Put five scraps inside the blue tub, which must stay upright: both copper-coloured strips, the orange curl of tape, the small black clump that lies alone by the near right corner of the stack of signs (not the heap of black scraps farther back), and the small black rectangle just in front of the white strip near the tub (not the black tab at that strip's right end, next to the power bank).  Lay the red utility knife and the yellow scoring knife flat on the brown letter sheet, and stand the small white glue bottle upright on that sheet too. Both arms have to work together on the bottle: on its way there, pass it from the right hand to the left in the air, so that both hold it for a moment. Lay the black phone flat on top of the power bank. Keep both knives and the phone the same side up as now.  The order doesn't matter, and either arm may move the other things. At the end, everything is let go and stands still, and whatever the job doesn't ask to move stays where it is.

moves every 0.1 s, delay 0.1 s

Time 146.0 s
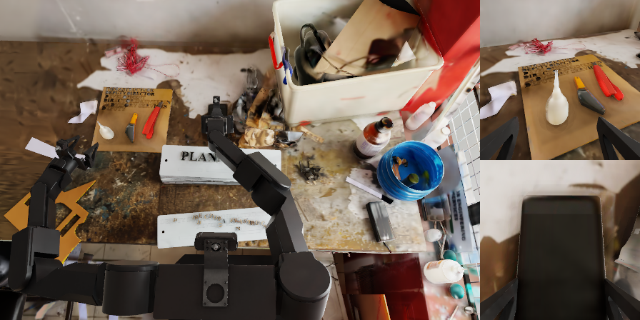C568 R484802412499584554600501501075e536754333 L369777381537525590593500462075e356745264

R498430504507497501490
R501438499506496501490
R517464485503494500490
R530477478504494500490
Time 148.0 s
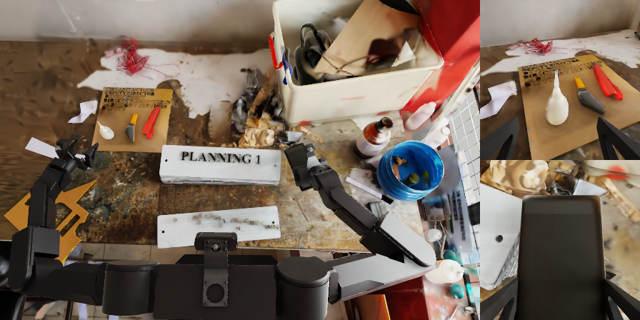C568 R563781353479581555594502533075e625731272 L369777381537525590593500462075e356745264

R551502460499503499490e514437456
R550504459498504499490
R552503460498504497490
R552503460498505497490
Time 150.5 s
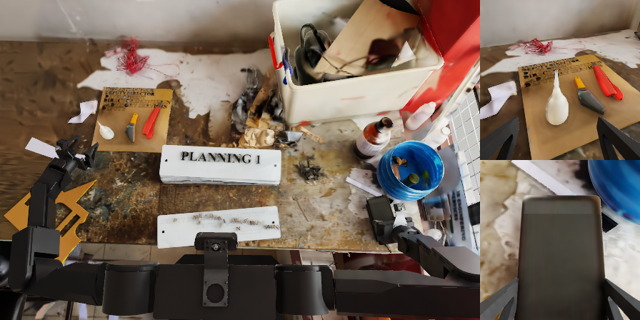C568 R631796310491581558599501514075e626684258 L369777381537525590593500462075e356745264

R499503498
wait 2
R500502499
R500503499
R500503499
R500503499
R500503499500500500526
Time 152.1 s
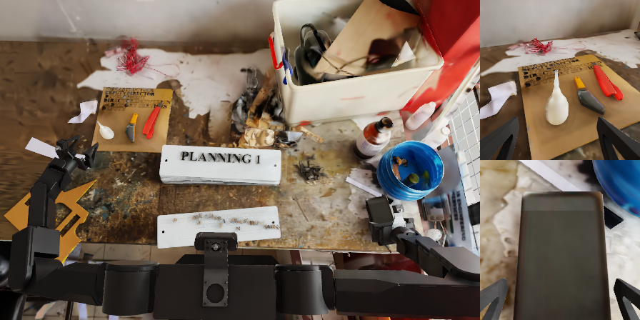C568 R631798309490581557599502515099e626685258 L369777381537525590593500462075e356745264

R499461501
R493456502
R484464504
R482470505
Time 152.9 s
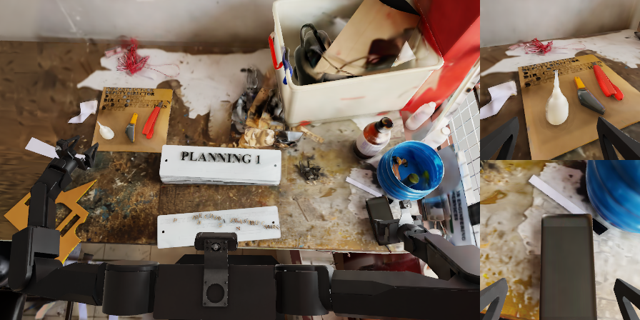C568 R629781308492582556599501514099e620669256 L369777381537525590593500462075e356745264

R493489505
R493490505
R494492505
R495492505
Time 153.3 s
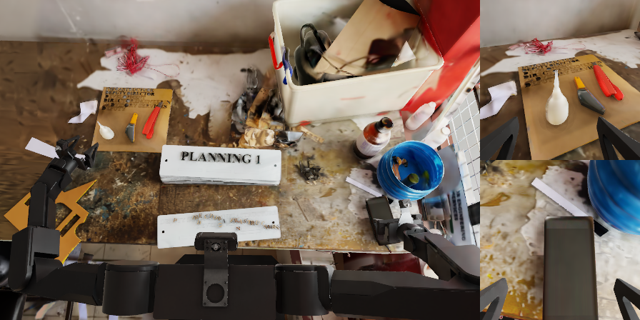C568 R628779308491582556599501514099e620668256 L369777381537525590593500462075e356745264

R495491505
R495492505
R496494504
R498497502
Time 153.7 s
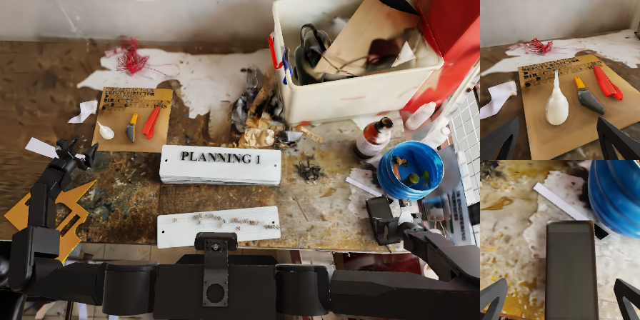C568 R627778309491582557599501514099e619667255 L369777381537525590593500462075e356745264

R499498501
hold
hold
hold
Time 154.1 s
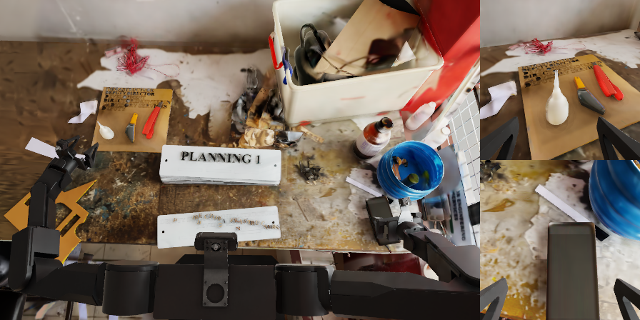C568 R627777309491581557599501514099e619667255 L369777381537525590593500462075e356745264

hold
hold
hold
hold
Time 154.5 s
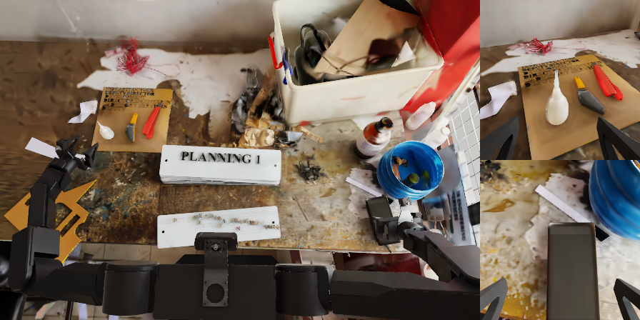C568 R627777310491581557599501514099e619667255 L369777381537525590593500462075e356745264

hold
hold
hold
hold
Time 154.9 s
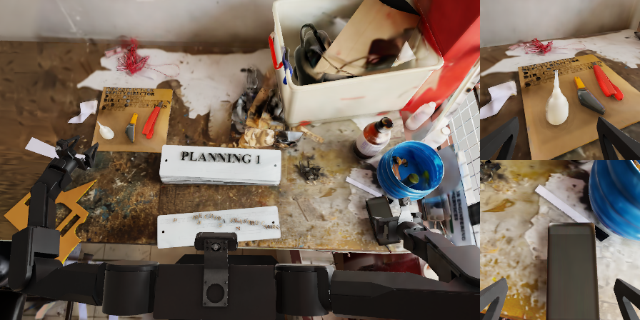C568 R627777310491581557599501514099e619667255 L369777381537525590593500462075e356745264

hold
hold
hold
hold
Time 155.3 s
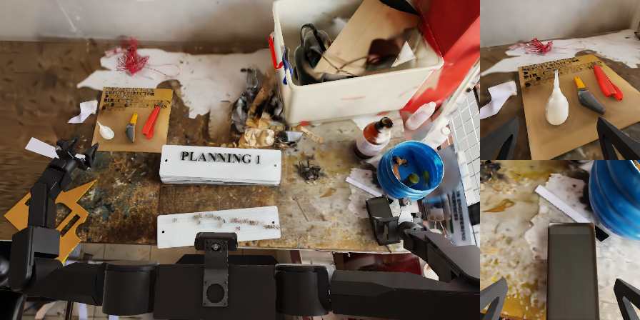C568 R627777310491581557599501514099e619667255 L369777381537525590593500462075e356745264

done
